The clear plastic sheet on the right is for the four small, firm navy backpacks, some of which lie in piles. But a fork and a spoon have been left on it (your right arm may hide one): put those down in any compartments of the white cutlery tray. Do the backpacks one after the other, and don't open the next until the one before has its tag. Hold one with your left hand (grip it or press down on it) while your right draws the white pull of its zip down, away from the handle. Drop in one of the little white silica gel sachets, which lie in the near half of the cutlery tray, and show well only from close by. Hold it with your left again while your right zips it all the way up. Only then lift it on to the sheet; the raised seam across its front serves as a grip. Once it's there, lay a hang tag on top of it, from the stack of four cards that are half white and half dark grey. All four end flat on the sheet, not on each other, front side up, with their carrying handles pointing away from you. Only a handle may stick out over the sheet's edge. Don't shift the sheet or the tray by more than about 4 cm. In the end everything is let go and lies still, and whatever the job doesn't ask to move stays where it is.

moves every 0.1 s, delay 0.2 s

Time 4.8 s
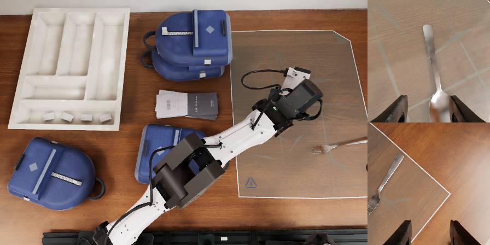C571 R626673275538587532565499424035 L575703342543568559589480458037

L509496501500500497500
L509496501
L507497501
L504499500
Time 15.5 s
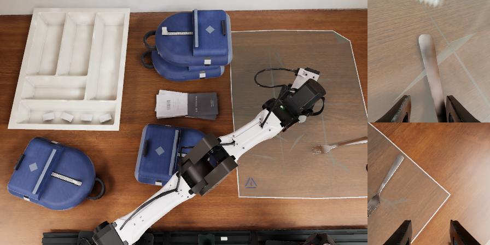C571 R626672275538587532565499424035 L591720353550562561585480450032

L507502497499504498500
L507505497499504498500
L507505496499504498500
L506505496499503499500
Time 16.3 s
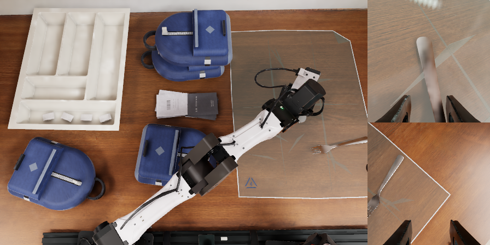C571 R626672275538587532565499424035 L592720353551561561584480450032

L504505495498503500500
L503505495498503500500
L504504496498503500500
L503505495498503500500
L503504496498503500500
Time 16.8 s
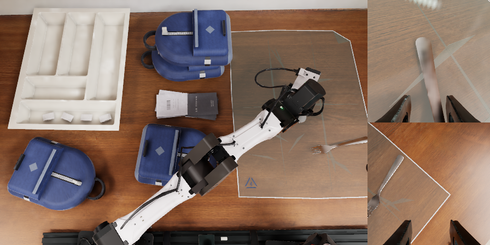C571 R626672275538587532565499424035 L592720353552560561584480449032

L502505495498502500500
L502504496498502500500
L502505495498502500469
L502504496498502500469
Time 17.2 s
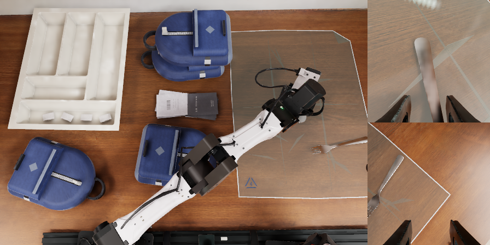C571 R626672275538587532565499424035 L592720353552560561584480449032

L500505497498501501490
L498505499499500501491
L498503500499500501491
L498504499499500501491
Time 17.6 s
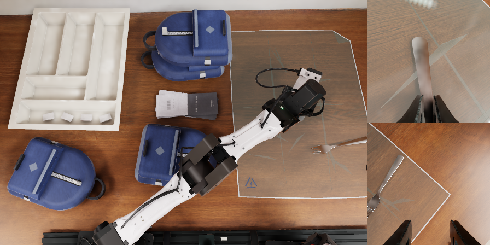C571 R626672275538587532565499424035 L594720352554560559582478447010

L498504500
L498504499
L498504499
L497505499
L497505499
L497505499
L497505499
L497505499
L494497496499499502491
L490488494499498502491
L479470487499496503491
L470452483499495502492
L465446483501494501492
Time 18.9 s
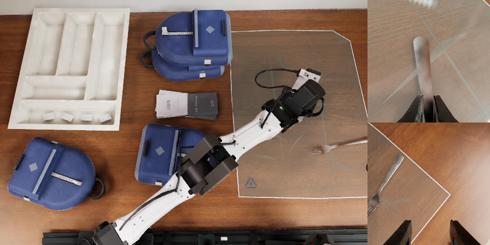C571 R626672275538587532565499424035 L592720351554561558582478448010

L466441487503493498492
L467435492506492496492
L478435500508493494492
L477431504509493492492
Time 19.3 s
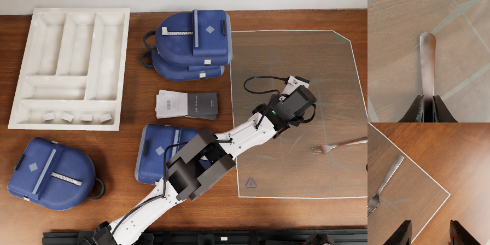C571 R626672275538587532565499424035 L579720342546571553585482450009

L473428504510492491492
L480427507510493491492
L492429513511493490492
L486429513512492490492
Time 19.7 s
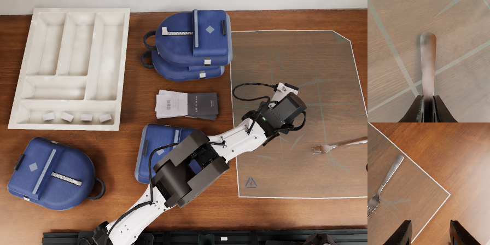C571 R626672275538587532565499424035 L570719336543574552586484452009

L484433512511492491492
L475429510511492491492
L483428515511492490492
L489432517511493490492
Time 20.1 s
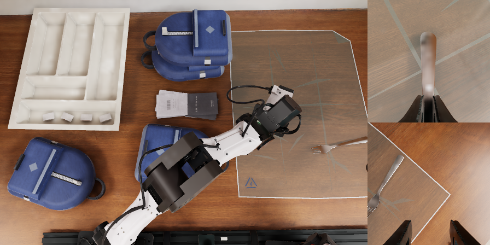C571 R626672275538587532565499424035 L566716333542574552587484453009

L483432514511492491492
L470434507510492492492
L475433510511492491492
L485433515512492490492
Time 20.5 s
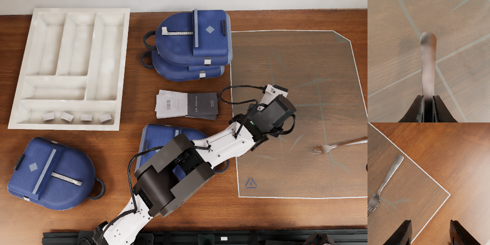C571 R626672275538587532565499424035 L560713332541574553587484454009

L481434513512492491492
L469436506511492492492
L461432505511491492492
L473433511512491491492
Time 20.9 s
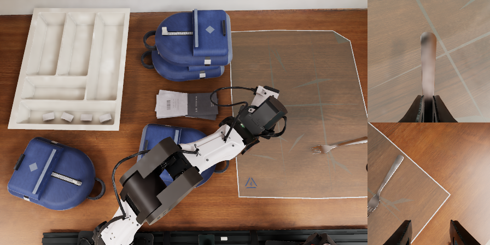C571 R626672275538587532565499424035 L553710329540574554588485456009

L484438514512492491492
L478445511511492492492
L465446507510492494492
L456440507510491493492
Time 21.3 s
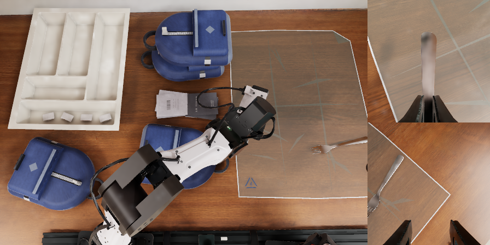C571 R626672275538587532565499424035 L545704328539573556590484458009

L468439510511492492492
L468443510511493493492
L463449508510493494492
L454451508510493495492
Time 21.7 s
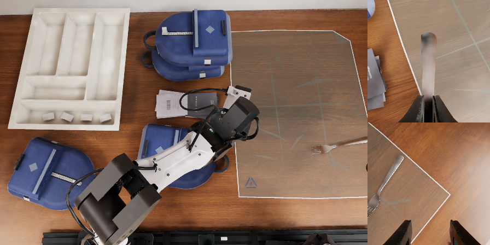C571 R626672275538587532565499424035 L534700326536573558591484463009

L467450509511495494492
L468452510511496495492
L464456510510496496492
L456457510509495496492
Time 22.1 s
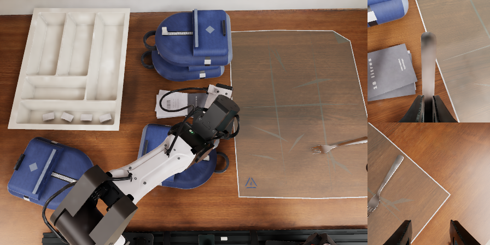C571 R626672275538587532565499424035 L522696326533573560593485467009

L467456511510496495492
L468457512511497495492
L465460512510497496492
L456462514510496497492
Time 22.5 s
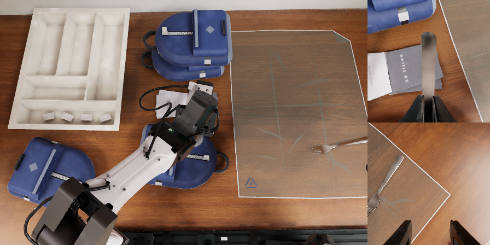C571 R626672275538587532565499424035 L510694328529574560595486472009

L468461512511497497492
L469463513511498497492
L466465514510498498492
L457465517510497498492
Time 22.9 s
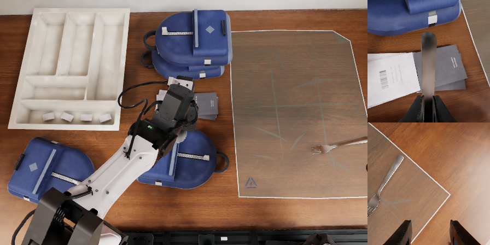C571 R626672275538587532565499424035 L498693330527574561596486475009

L467464514511498498492
L469464513512499498492
L466465514511499499492
L458466517511497500492
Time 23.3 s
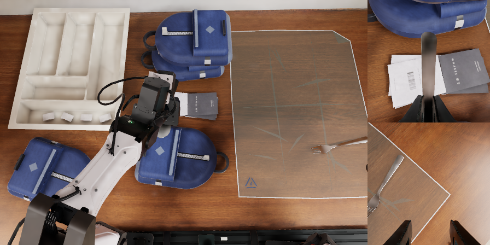C571 R626672275538587532565499424035 L486693334525575561597485479009

L469465514512498500493
L470464517512499500492
L467465520512499500492
L459465524512497501492
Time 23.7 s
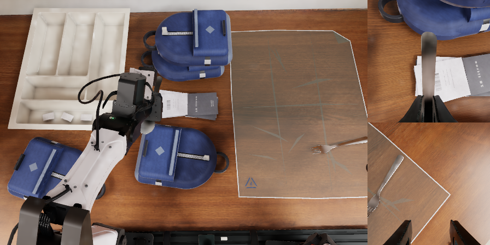C571 R626672275538587532565499424035 L475694337523576561597485482009

L470465523512498502492
L472464527512499502492
L469463532512499502492
L461464536512497502493
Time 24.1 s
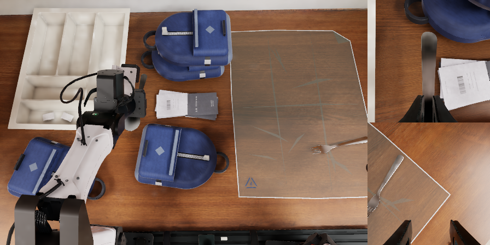C571 R626672275538587532565499424035 L464695339521576561598485486009

L470463530512498503492
L471464530512499503492
L469464535512498503493
L462465540512497504493
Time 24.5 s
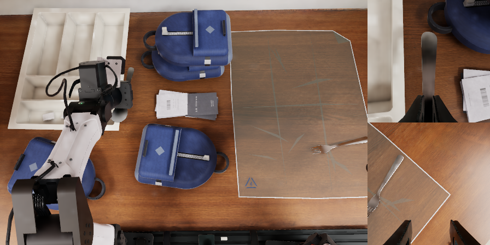C571 R626672275538587532565499424035 L455696346519577561598485488009

L470465532512498504493
L472465533512498504493
L470465538512498504493
L464466544512496505493
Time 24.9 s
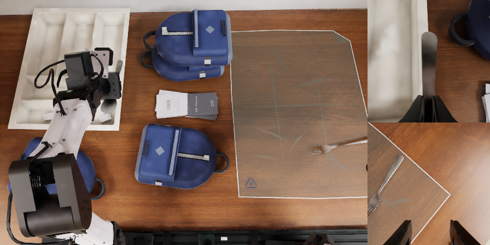C571 R626672275538587532565499424035 L446698353518577561598485491009

L470465534511497505493
L472465535511497505493
L470464540511497505493
L465466546512496505493
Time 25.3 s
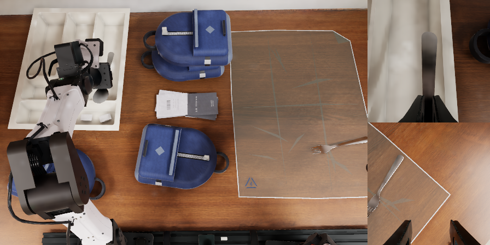C571 R626672275538587532565499424035 L438700361516577562599485493009

L471466536511496505493
L471465535510497505493
L470463540511497506493
L464463547512496506493
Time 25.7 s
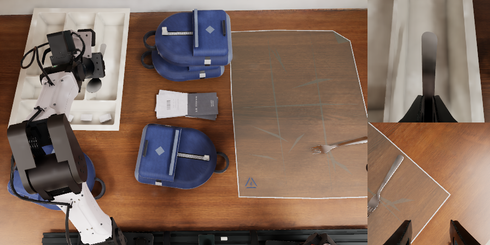C571 R626672275538587532565499424035 L431702371514577562599485496009

L470464535511496506493
L469465535510496506493
L467463539510496506493
L462463546511495507493
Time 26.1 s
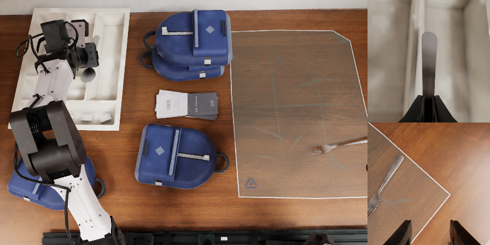C571 R626672275538587532565499424035 L425705380512577562599486498009

L467462535511495507493
L468468533510495507493
L468473534510495507493
L470473532510495507493
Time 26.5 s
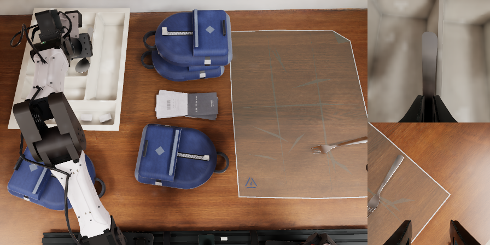C571 R626672275538587532565499424035 L418707389510577562599486501009

L474482521509496507493
L478483516509496507493
L480475516510496507493
L482477513509497507493
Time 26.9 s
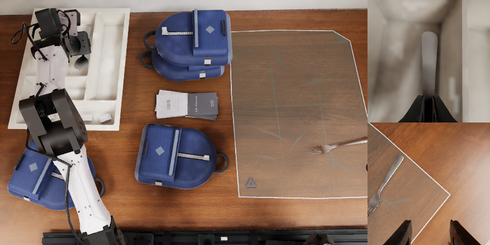C571 R626672275538587532565499424035 L415714395510578562599486502009

L483478512509497507493
L483479511509497507493
L484483508507497506493
L485485506506496506493
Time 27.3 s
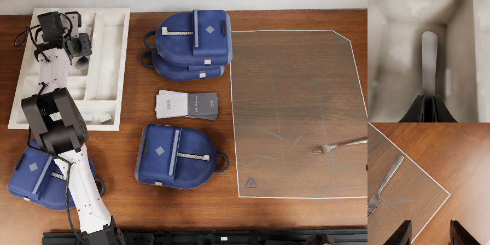C571 R626672275538587532565499424035 L414717397509576564599487502009

L485484506506496506493
L485483505506497506493
L485485505505497505493
L486489503504497505500
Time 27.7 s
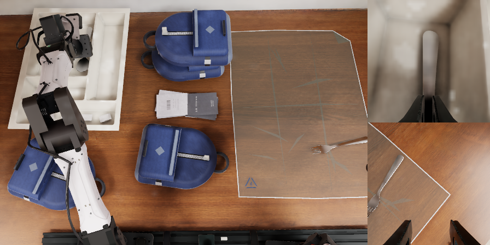C571 R626672275538587532565499424035 L413719398508575566599488501006

L488489503504497505500
L488489502503497505500
L488488501502497504500
L488488501502497504500
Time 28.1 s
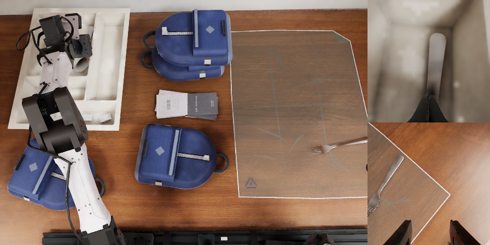C571 R626672275538587532565499424035 L413720399507573568599489501000

L488488501502497504500
L488488501502497504500
L489488501502497504500
L490488501502497504500
L490489501502497503500
L492489501502498502500
L496489501
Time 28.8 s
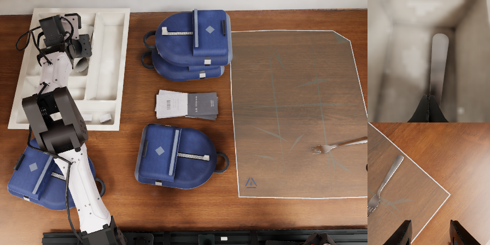C571 R626672275538587532565499424035 L412720399506573568599490502000

L501486504503501501500
L505485506503502500500
L505485506503502500500
L504485506503502500500
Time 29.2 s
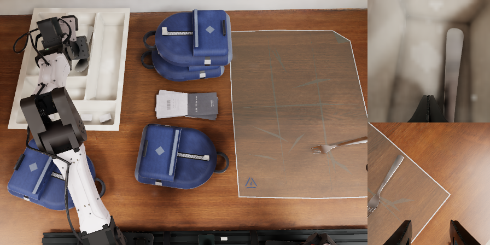C571 R626672275538587532565499424035 L409721397503574567600492505000

L504486505503501501500
L503486505503501501500
L502487505503501501500
L500489504
L500492503
L500495503
L500496502
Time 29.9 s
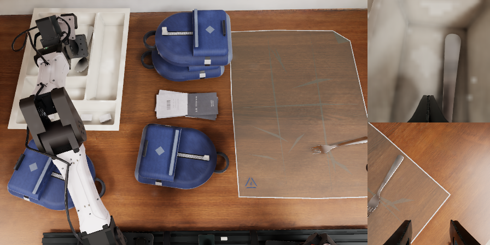C571 R626672275538587532565499424035 L409719398502573568600493505000

L500497502
L500497502
L500497502
L500498502
hold
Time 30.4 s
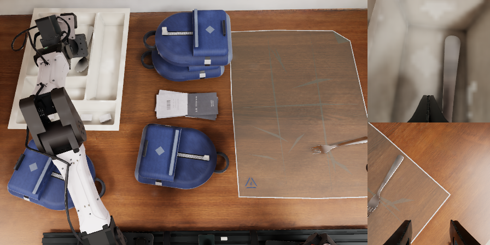C571 R626672275538587532565499424035 L409718398502573568600493504000

hold
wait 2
L501492497499501499514
L501484494499503500506
L505464488498506501500
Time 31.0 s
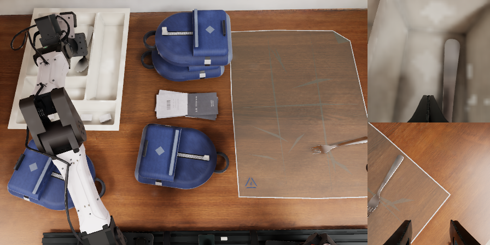C571 R626672275538587532565499424035 L408717398502573569600493504002

L509446484498510501500
L524442481499512502505
L537445481501513502505
L541464478498512501505
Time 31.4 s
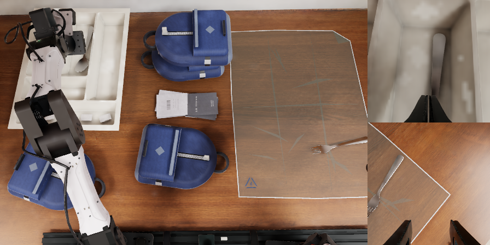C571 R626672275538587532565499424035 L411707394506576565600493499003

L547488476494512500500
L545505476492511499500
L529516480491507498500
L527511480492506499500
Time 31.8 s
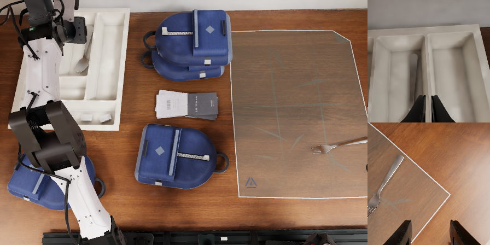C571 R626672275538587532565499424035 L423686390511573568599497487007

L530504478493506499500
L536497476493508499500
L529500482495506499500
L529501482495506500500
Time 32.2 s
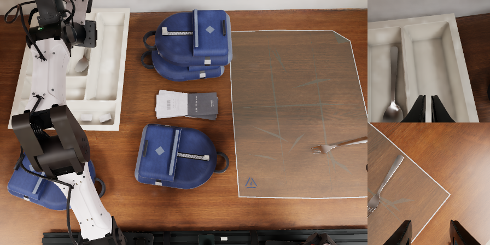C571 R626672275538587532565499424035 L432684385515576563598496481007

L531506478493507499500
L536505475492508499500
L528507481494506500500
L528506481494506500505
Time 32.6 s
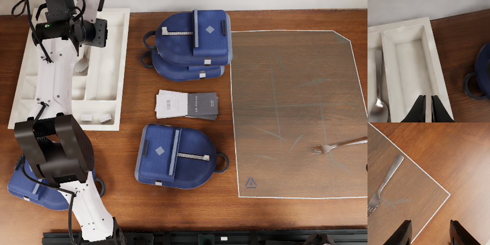C571 R626672275538587532565499424035 L442678381519576562597497474007

L530509478493506500505
L536509475493507500500
L528511480493506500500
L528512480493505500500
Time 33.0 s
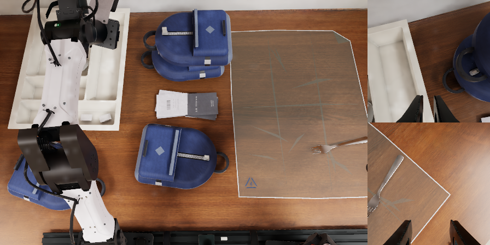C571 R626672275538587532565499424035 L452673377524576560594497467011

L529514478493506500500
L534513475493506500500
L527514479493505500500
L527515479493504500500
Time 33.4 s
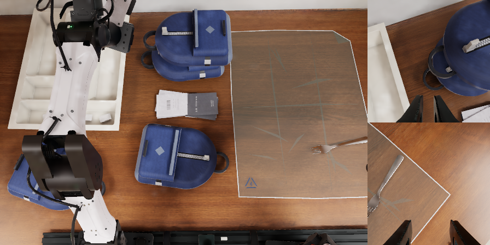C571 R626672275538587532565499424035 L462670373528577558592496460011

L529518478493505501500
L534520475492505501500
L526519480493503501500
L525520480493503501506
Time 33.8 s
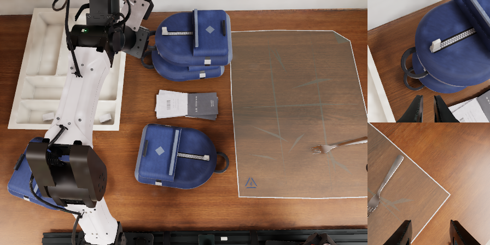C571 R626672275538587532565499424035 L473668368533577555588496453011

L526521479493503501506
L531522477493504501500
L525520482494503501500
L525519482494502501500
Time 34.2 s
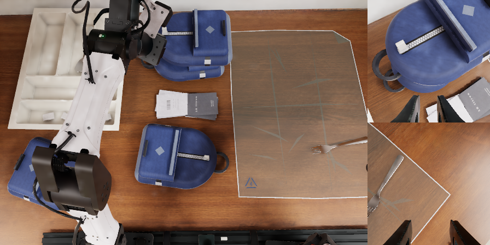C571 R626672275538587532565499424035 L484668362537577552584496446016

L527520481494502501500
L533520478494504501500
L524520482494502501500
L522520482495502501500
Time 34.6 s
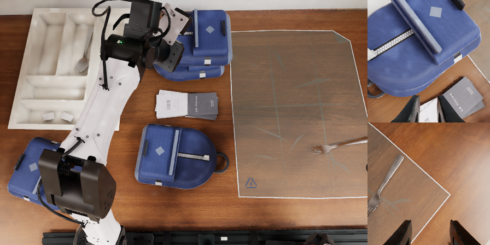C571 R626672275538587532565499424035 L495668358541577549580495441016

L525520481495502501500
L532520478495504502500
L524521482494503502500
L523521483495502502505
